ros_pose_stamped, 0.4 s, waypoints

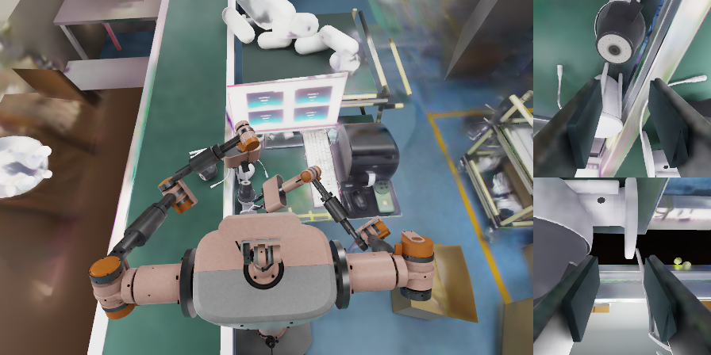R 401 35 107, -5 73 -68, -100 -6 0, 31. L 512 82 227, 3 10 -99, -33 94 9, 32. Camera -160 -15 1309, 50 0 -87, -5 -100 -3
right_pose: {position: {x: 0.4013, y: 0.0349, z: 0.1069}, orientation: {x: -0.668, y: 0.629, z: 0.291, w: 0.271}}
right_gripper: {position: 0.0313}
left_pose: {position: {x: 0.5122, y: 0.0822, z: 0.2272}, orientation: {x: -0.166, y: 0.985, z: 0.047, w: 0.023}}
left_gripper: {position: 0.0317}

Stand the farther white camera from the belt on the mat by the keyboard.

right_pose: {position: {x: 0.4000, y: 0.0349, z: 0.1049}, orientation: {x: -0.668, y: 0.629, z: 0.292, w: 0.270}}
left_pose: {position: {x: 0.5329, y: 0.0983, z: 0.2130}, orientation: {x: -0.182, y: 0.977, z: 0.069, w: 0.082}}
left_gripper: {position: 0.0315}
